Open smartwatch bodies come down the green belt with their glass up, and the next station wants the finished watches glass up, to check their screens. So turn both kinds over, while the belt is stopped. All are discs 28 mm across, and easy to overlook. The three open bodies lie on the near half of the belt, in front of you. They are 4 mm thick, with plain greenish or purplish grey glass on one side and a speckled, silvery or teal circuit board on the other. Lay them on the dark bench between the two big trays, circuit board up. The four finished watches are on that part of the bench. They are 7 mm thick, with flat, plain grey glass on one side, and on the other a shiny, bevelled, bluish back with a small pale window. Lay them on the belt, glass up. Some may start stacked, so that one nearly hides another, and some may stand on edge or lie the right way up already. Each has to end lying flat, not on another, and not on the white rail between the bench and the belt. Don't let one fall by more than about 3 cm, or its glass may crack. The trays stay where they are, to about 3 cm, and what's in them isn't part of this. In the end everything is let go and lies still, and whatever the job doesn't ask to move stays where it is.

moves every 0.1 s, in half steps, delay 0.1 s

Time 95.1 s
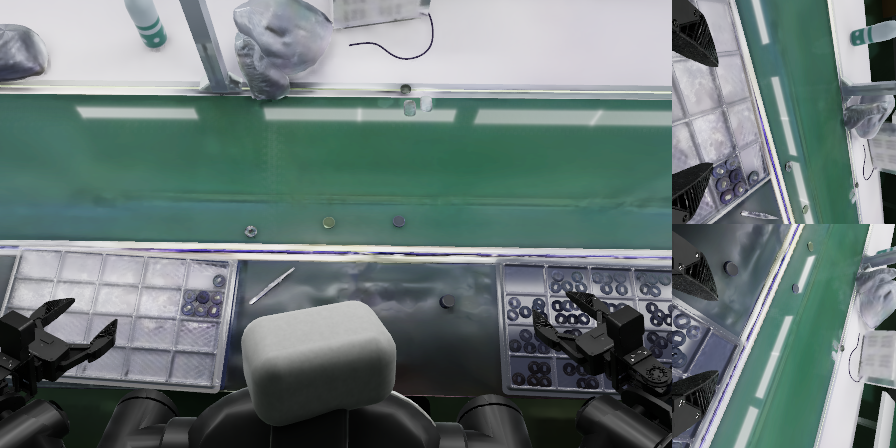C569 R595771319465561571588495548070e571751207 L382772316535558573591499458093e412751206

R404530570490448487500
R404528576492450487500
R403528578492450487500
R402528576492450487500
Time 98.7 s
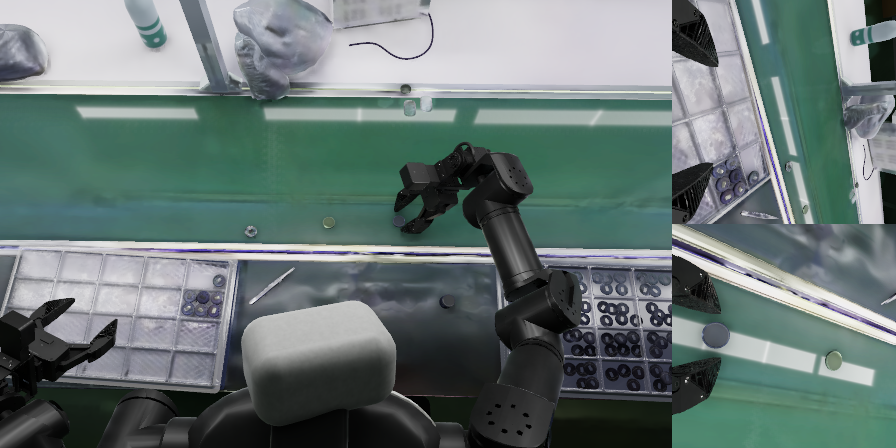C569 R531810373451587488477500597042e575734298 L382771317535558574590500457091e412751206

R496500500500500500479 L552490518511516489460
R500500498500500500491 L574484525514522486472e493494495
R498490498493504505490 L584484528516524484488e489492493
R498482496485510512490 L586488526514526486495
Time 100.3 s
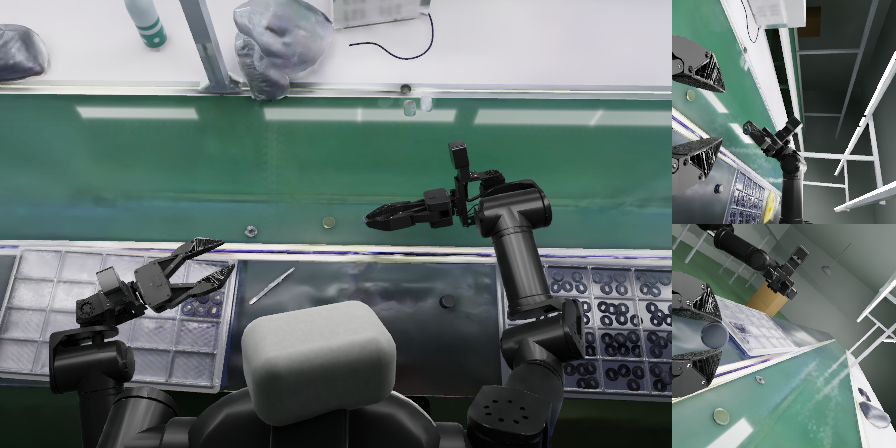C569 R510775359401512489502574567027e578743288 L448757338590502544544503410046e407758225

R456452465458530539490 L594490527516528484500
R456452467456530539490 L594488527516526484500
R456454469456530539490e446564406 L594494525516526484500e520516584
R456456471458530539490e424562400 L594498525516526484500e519510588
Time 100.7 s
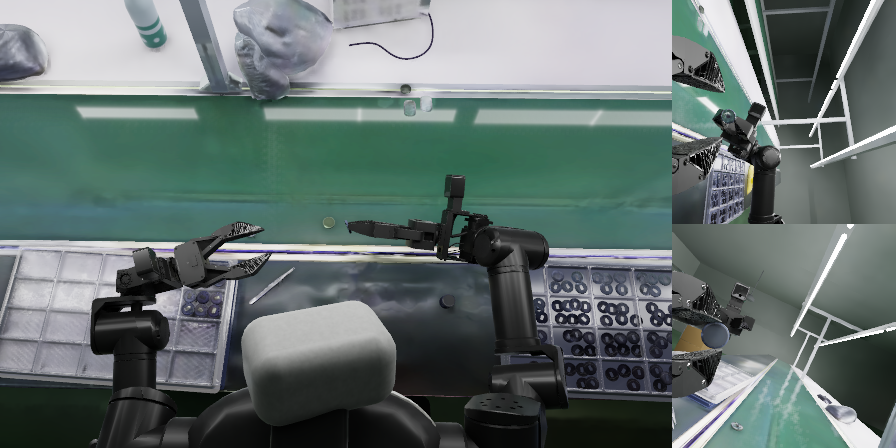C569 R500765353402484512490591541027e572755272 L466755343596487526527511404046e410763240

R467472476464526533490 L587506518516526486500
R474480483471522528490 L580508515516524486500
R487488491482514518490 L562508513511518489500
R493494495489508509490e496506468 L548508510505512493500e502492550
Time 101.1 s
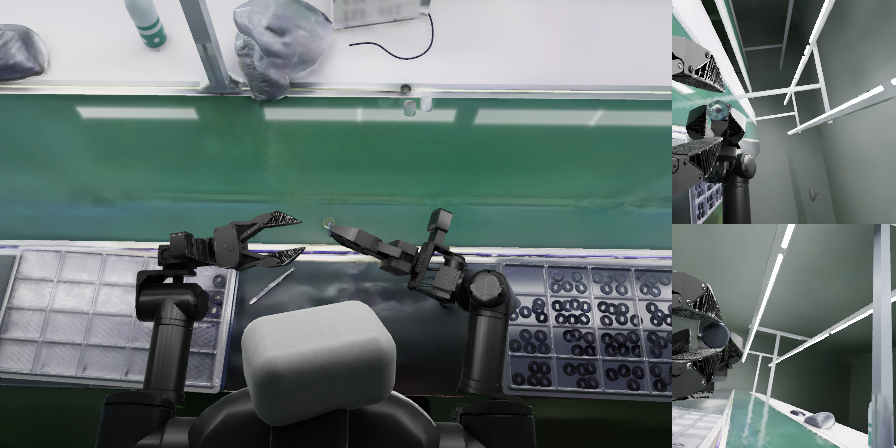C569 R492759349410470533476595521027e557764257 L482756346597476507512520403046e416764256

R500496500496504502490e528500481 L527506507e477490529
R497506492 L516510500
R497504494 L508504499
hold
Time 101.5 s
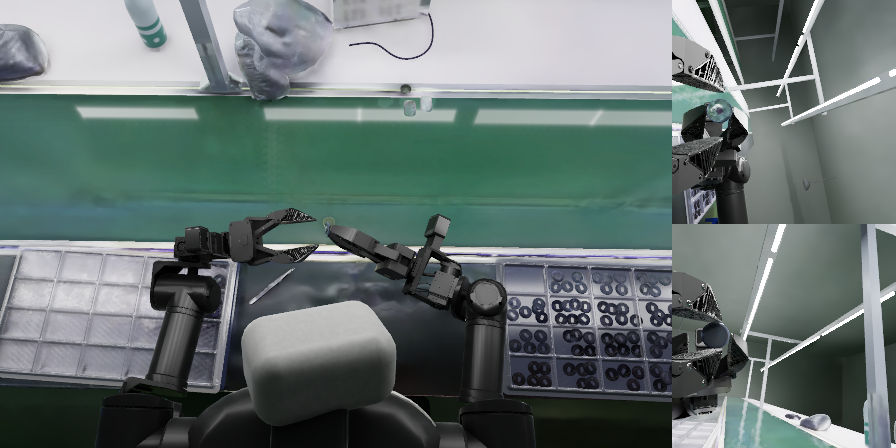C569 R492758349412469536474595519027e557764254 L487757347596474503509522403046e416763262

hold
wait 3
L508500503
L515498506
L523498507
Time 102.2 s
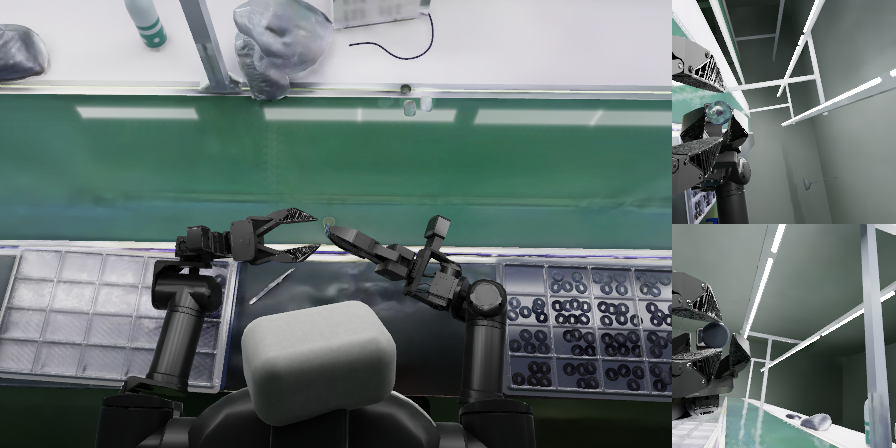C569 R492759349412469536474595519027e557764253 L489757348597474503509522403046e416763263

L527502507e491496513
L521502504e483494512
L510506497
L504502498
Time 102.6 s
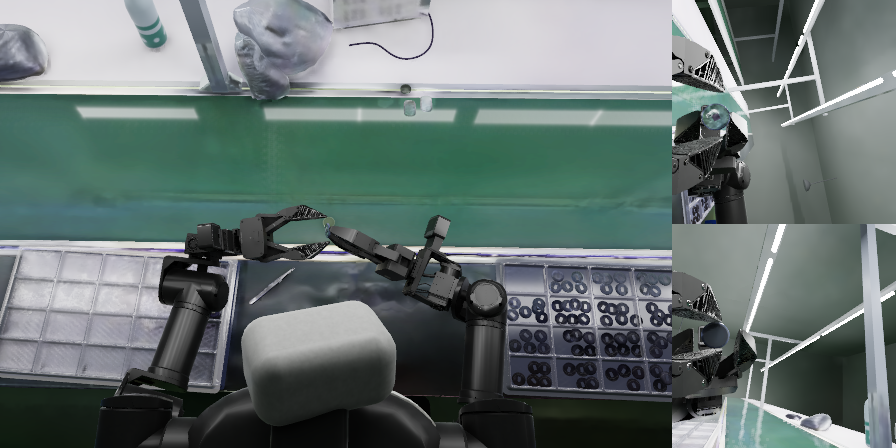C569 R492759349412469536474595519027e557764253 L493758349596474503509522403046e415762265

hold
hold
hold
L498500500500500500472
L496498498500500500472
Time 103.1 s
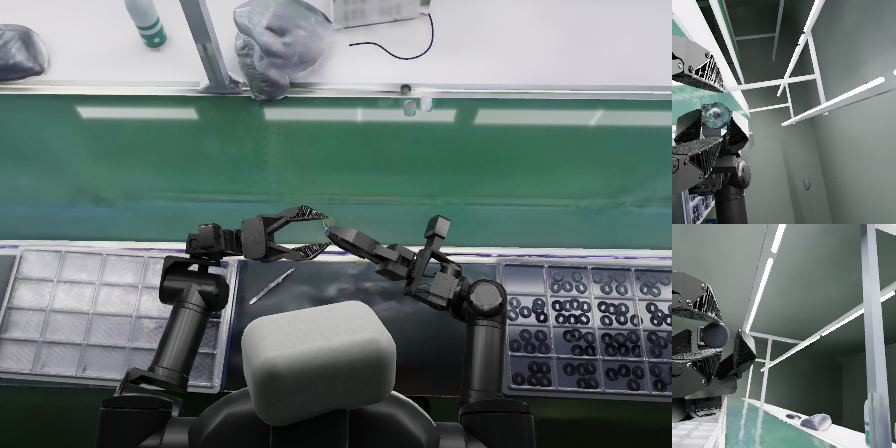C569 R492759349412468536474595519027e557764253 L493758349597474503509522403043e415762265

L496498498500500500478
L498498498500500500491
L498500500500500500491
L498500500500500500491
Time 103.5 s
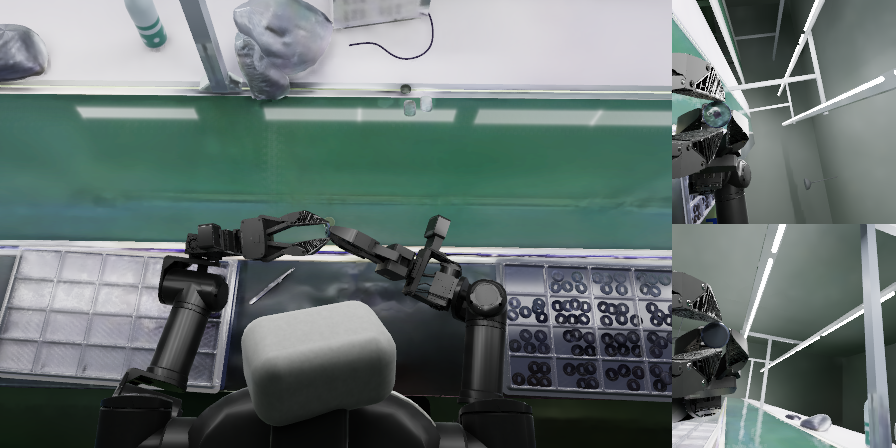C569 R492758349412468536474595519027e557764253 L493758349597474503508522403027e415762265

R500502500498500500518
R502502500498500500519
R508504501500500502515e530494498 L490500497
R513504505500500502506e542492501 L481500494
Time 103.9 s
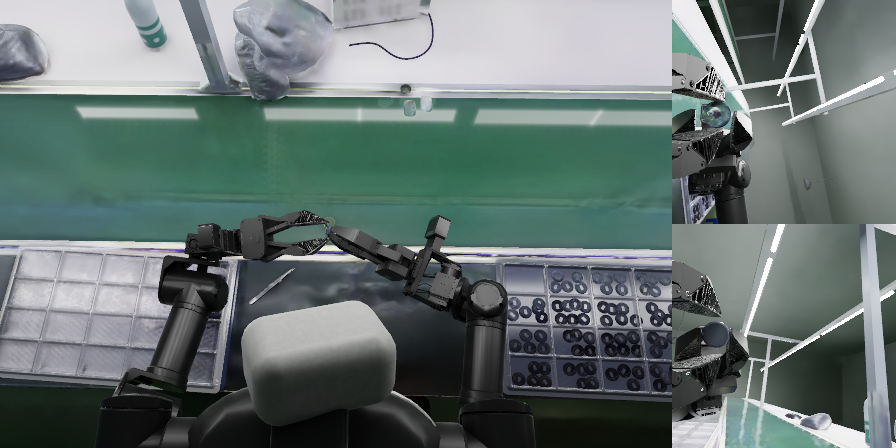C569 R492758349413468536473594519041e559764254 L492758349597474503509522403027e414762264

R515524510505494489500 L466512484499498506490e456490483
R518530520512492482500 L455526475498498514490e440488471
R516532532524488467500 L456546465494500531490
R506540534531482454500e562456581 L463554464491500543490
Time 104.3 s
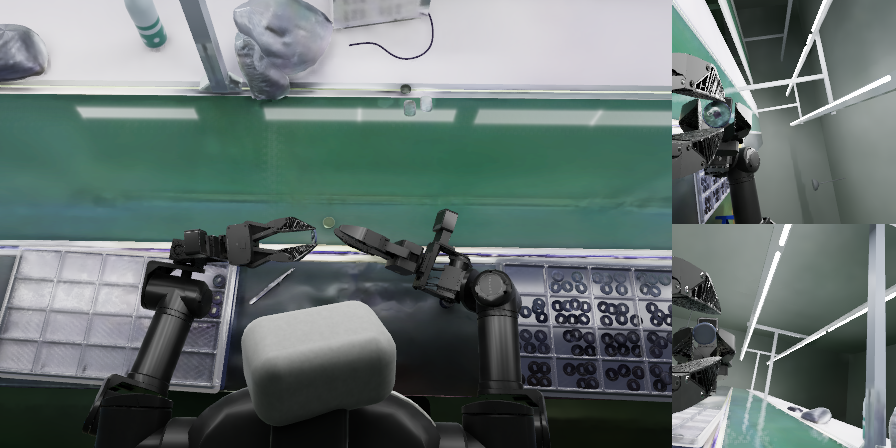C569 R496764352408474531481595524044e568761259 L485761345598482504508521403027e405760261

R498536536536478449500e555450586 L465556464494500547490
R494540535536476447500 L471558463494500547490
R488540534536476447500 L476560465492500547490
R488538534536478447500 L478560464494500547490
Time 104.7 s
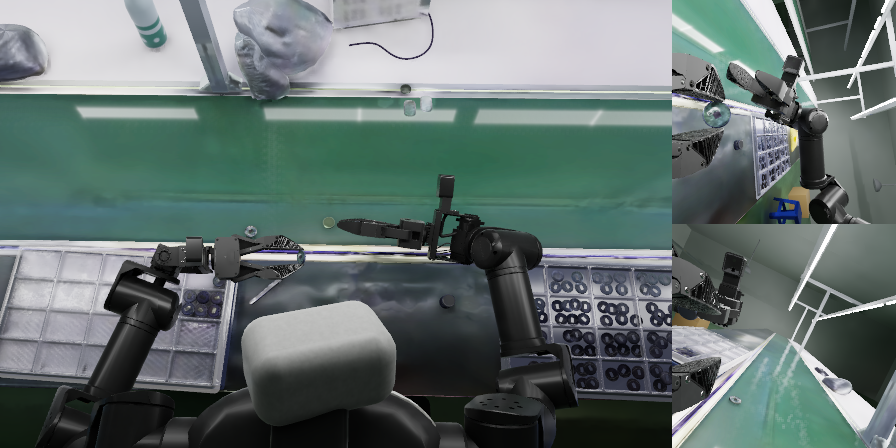C569 R496773358401504514510588547044e577752275 L479773339599515505503516401027e390754254

R488538532536478449500 L480560466494500547490e458470483
R488538532536478449500 L484562466492500547490e469474490
R485540530536478447500 L487560471493498545490
R483538530536476447500 L488562469493500545490
